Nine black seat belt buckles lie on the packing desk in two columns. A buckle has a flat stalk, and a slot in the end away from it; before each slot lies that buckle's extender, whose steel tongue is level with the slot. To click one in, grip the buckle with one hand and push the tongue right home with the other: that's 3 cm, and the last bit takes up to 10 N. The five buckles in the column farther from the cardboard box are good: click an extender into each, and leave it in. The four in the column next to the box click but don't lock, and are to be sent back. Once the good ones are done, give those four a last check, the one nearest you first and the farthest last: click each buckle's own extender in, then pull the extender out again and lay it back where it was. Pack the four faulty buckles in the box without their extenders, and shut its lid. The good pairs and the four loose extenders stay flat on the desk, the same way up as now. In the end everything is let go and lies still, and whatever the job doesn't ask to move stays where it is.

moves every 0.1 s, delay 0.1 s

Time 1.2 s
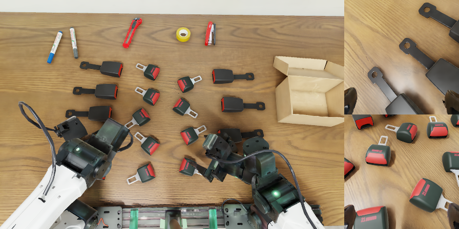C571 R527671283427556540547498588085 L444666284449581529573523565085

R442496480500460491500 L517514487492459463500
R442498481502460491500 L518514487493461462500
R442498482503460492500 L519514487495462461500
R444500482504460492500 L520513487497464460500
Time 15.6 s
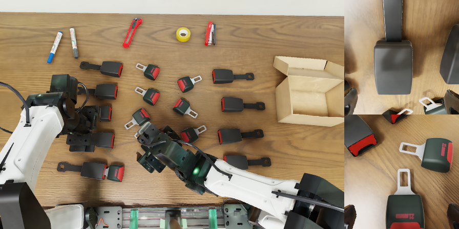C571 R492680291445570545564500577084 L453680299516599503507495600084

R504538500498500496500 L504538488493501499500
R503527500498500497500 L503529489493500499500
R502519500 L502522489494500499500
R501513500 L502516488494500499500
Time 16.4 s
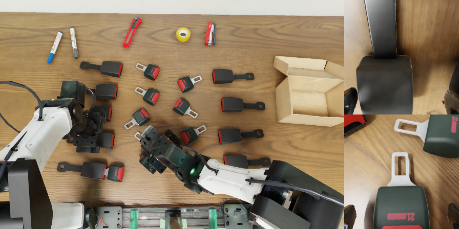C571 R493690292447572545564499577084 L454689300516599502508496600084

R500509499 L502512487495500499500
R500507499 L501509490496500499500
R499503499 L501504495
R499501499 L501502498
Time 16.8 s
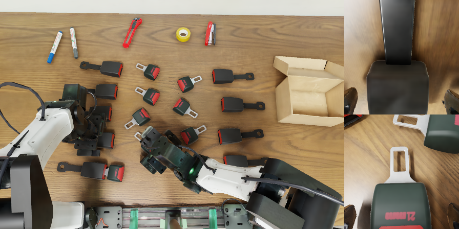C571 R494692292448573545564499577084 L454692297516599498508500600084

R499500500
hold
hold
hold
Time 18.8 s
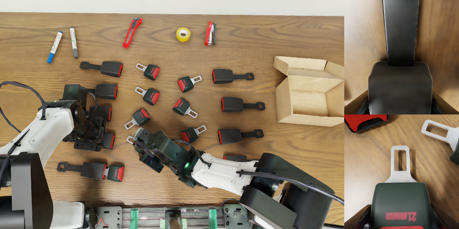C571 R487692290441574532547499588050 L454692296517599496516501599049

R480498491500480502490 L499500503500512500490
R488498493500488502490 L500500503500509500490
R492498495500492502490 L500500503500506500490
R494498497500495501490 L499500503500504500490
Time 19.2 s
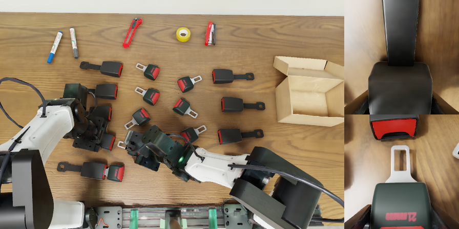C571 R482692288436573522532499595050 L454692296517598495525501597049

R495498498499497501490 L499500503500503501490
R495498498 L499500503
R495498499 L499500503
R496498499 L500500503
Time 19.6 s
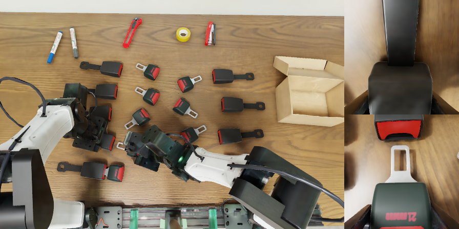C571 R482692288435573520529500596050 L454692296517598494526501596049

R497498499 L500500503
R499498500 L500500503
L500500503
L500500503
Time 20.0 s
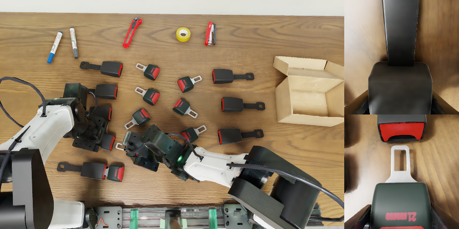C571 R481692287435573519528501596050 L454692296517598494526501596049

L500500503
L500500503
L500500503
L500500503
L500500503
R497499502 L500500503
R494498502501499501490 L500500503
R492498503 L500500503
R492499502 L500500503
R487500503501498502490 L500500503
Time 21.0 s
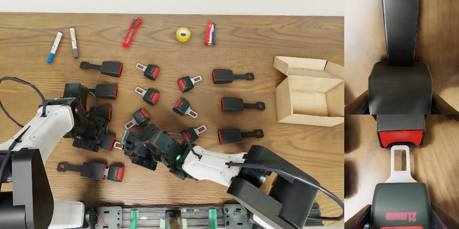C571 R479692288434573519528500596050 L454692296517598494526501596049

R483500504501498503490 L500500503
R481501503501498504490 L500500503
R478498503502498505490 L500500503
R478494503502498505490 L504500501500502498490
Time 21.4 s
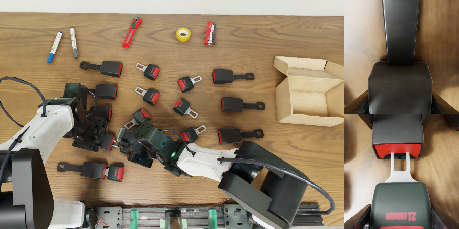C571 R476692290433571519527500596050 L454692296516598494527501596049

R475490504502498506490 L508499499499502496490
R480490501502498505490 L508499499499502496490
R484491499501499505490 L509500499499501496490
R486491499501499504490 L509500499499501496490
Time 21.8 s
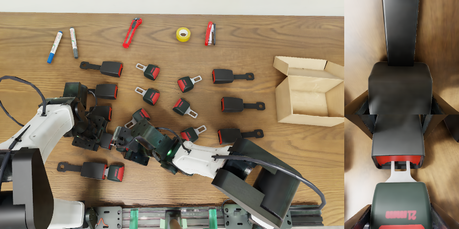C571 R473692292431570519527500596050 L454692297516599495527501596049

R486491499501499504490 L509500499499501496490
R486490499501499505490 L509500499499501496490
R486490499501499505490 L509500498499501496490
R486491499501499504490 L509500498499501496490
R488491500501500504490 L509500498499501496490
R490491499501500504490 L509500498499501496490
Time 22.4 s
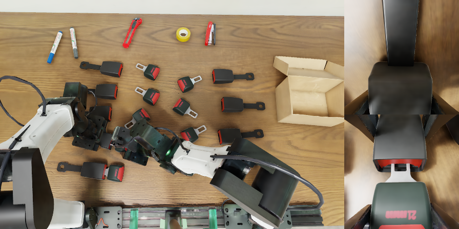C571 R472692292431570519526500596050 L454692297516599495527501596049

R491491499501500504490 L508500498499501496490
R492492499501499503490 L508500499499501496490
R494492499 L507500499499501496490
R494492499 L507500499499501496490
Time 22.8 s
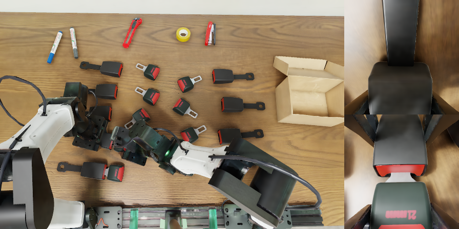C571 R471692292431569520527500596050 L454692297516599495528501596049

R494492499 L507500499499501496490
R495492499 L507500499499501496490
R495492499 L507500499499501496490
R494492499 L507500499499501496490
R495493499 L507500499500501496490
R495493499 L507500499500501496490
R495493499 L507500498499501496490
R495493499 L507499498499501496490
R495493499 L507500499499501496490
R499497499500499498523 L503500500500501498532
R502501498498499493523 L499500502501500500532
R503502498498499494519 L499500502501500501525
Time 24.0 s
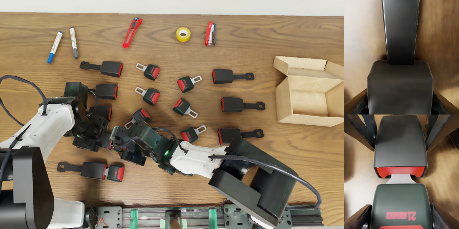C571 R468690292429568519526500596062 L455693297517598494528501596067

R519517497497502491500 L495498502
R527516497497503490500 L495495502
R530509498497503490500 L495491504
R535489501498499491500 L494481507
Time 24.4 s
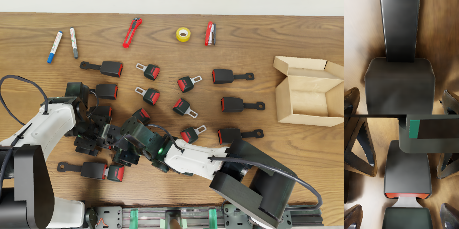C571 R466687291429569517525501597072 L455693296518598493528502596080

R538469505500496494500 L494470511503500502500
R536473521502481495500 L491460522505498502500
R535486538503468495500 L489454529507496502500
R535505543503457494500 L488462543508490502500
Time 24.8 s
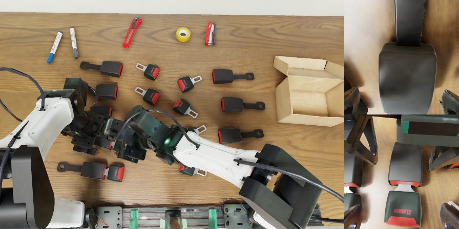C571 R472676294431571509515502599072 L456687296518597487528507596080

R533519537502450494500 L486472553508484501500
R531524530502446497500 L486482553505480501500
R528520531504445501500 L487488546501479500500
R523516527505454505500 L489488535501482501500
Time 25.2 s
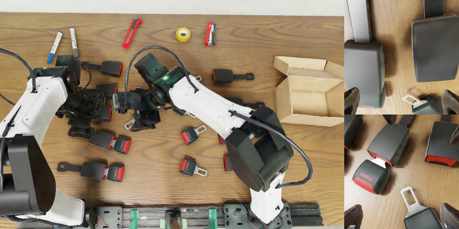C571 R479674309441577476472509596072 L454680311520598495518502598080

R519516522506463507500 L489489528502486501500
R518518509504476504500 L490490517502490502500
R517519502501486501500 L490491511502493502500
R519519496497493498500 L490491507502494502500
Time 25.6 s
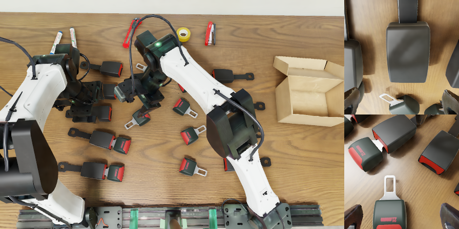C571 R480673318446575463441497580072 L454679318522598496507502600080

R520521495494497496500 L491491507503495502500
R521523494492499494500 L490492507503496502500
R521523494492500493500 L490492507503496502500
R518521496493501494500 L492492506503497502500
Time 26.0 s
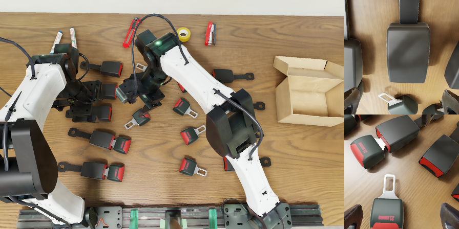C571 R480673318446575462437494577072 L453679318522597496506503600080

R513516495495501495500 L495494504502498502500
R508511495496500497500 L497496502
R504506496498500498500 L498496501
R502503498 L498497500
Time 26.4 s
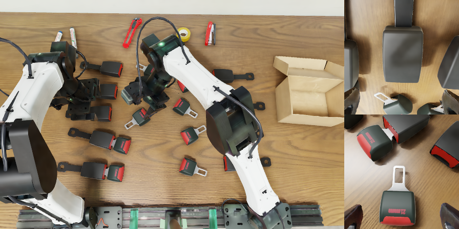C571 R484677317448575458437501578072 L452678320522598498503501600080

L498497501
L498497501
R500498501 L499497501
R500498501 L499497500
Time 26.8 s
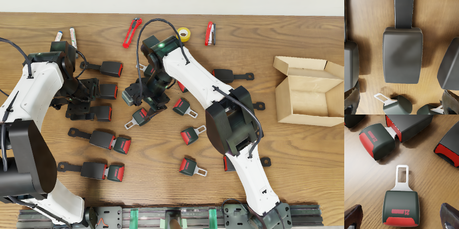C571 R485678316449575457437502578072 L452677320521598498503501600080

R500498501 L500498500
R500498501
R500498501
R500498501
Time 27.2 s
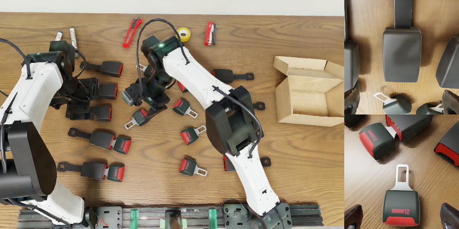C571 R485679316449575457437502578072 L452677320521598499502500600080

R500498500
R500498501
R501505499500500500513 L499508498
R502512499500500500513 L498515496
R502522498500501500506 L498529493
R501528499 L498541490497502500500
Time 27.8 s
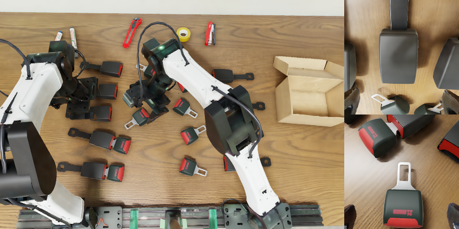C571 R485682316450575457437503578084 L451678321521598501502498600080

R501526500 L500542490496502500500
R500521501 L500541490494502499500
R499517502 L501536489493502499500
R500517500 L501530489493502499500
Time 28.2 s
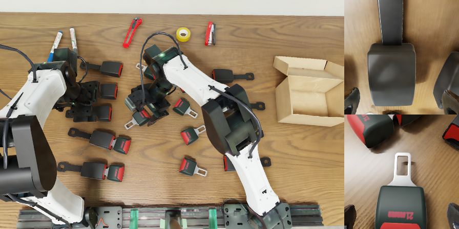C571 R485689316449575459437500578084 L451686322520598504502496600080

R500515499 L502523489494501499500
R501512499 L502520489494501499500
R501510499 L502519488494501499500
R501509499 L502519488494501499500
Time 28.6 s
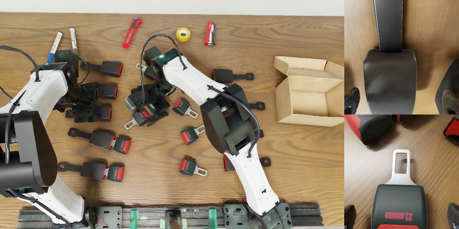C571 R485690316449575458437500578084 L450687322520598503502496600080

R501509499 L502519488494501499500
R501509499 L502519488494501499500
R501508499 L502515490495501499500
R500505499 L501508495
L501503499
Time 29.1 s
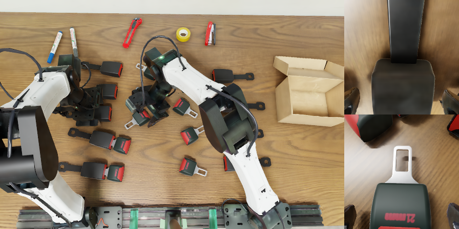C571 R485692316449575458438502578084 L451692319521598498502501600080

hold
hold
hold
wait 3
R500500500500499500460 L500500500500500500460
